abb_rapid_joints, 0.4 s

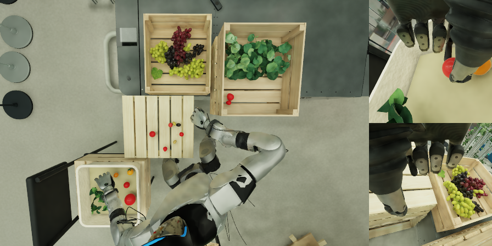R joints -11 -76 58 -25 -58 22 5, 172 -210 275, -15 -7 -99, 85 50 -16, 57, tips -15 57 143, -14 134 146, -20 81 88, -31 82 80, -48 89 77. L joints -4 57 -27 41 65 5 18, 164 415 202, -14 36 -92, 99 0 -15, 27, tips 7 73 141, 5 115 142, 11 84 89, 24 88 82, 39 94 78. Camera 252 -172 987, -8 6 -99, -56 -83 0
T_ROB_R: MoveAbsJ [-10.9,-75.6,57.6,-25.1,-58.1,22.4,5.3], vmax, fine, tool0;
T_ROB_R: g_MoveTo 57.3;
T_ROB_R: Set_thumb [-15.5,56.7,143.0];
T_ROB_R: Set_index [-14.0,134.2,145.7];
T_ROB_R: Set_middle [-19.9,80.8,88.3];
T_ROB_R: Set_ring [-30.9,82.5,80.3];
T_ROB_R: Set_little [-48.1,89.3,76.6];
T_ROB_L: MoveAbsJ [-3.7,56.7,-27.2,41.2,65.4,5.2,17.6], vmax, fine, tool0;
T_ROB_L: g_MoveTo 27.2;
T_ROB_L: Set_thumb [6.5,72.9,140.9];
T_ROB_L: Set_index [5.2,115.0,141.7];
T_ROB_L: Set_middle [10.7,84.3,89.3];
T_ROB_L: Set_ring [24.0,87.5,82.4];
T_ROB_L: Set_little [39.3,94.3,78.4];

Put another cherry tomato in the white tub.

T_ROB_R: g_MoveTo 59.7;
T_ROB_R: Set_thumb [-15.6,57.1,143.0];
T_ROB_R: Set_index [-14.3,133.6,145.7];
T_ROB_R: Set_ring [-31.0,82.4,80.4];
T_ROB_L: MoveAbsJ [-8.6,51.6,-28.9,53.2,67.4,6.4,21.1], vmax, fine, tool0;
T_ROB_L: g_MoveTo 0.0;
